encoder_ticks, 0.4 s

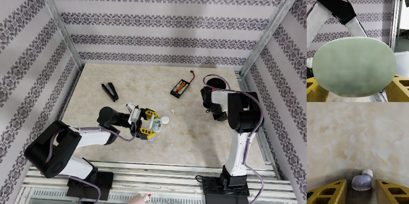R joints 6 123 75 -42 43 89, 380 -377 13, 7 -69 -72, -99 -12 2, 31. L joints -28 84 24 81 69 -20, 168 20 257, -20 -97 12, -98 20 -1, 58. Camera -122 17 837, 57 2 -82, 5 -100 1
2121,3445,2897,1566,2540,3066,31,1729,2998,2325,2968,2837,1825,58

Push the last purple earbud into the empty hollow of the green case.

2118,3441,2893,1568,2546,3061,23,1729,2998,2325,2968,2837,1825,51
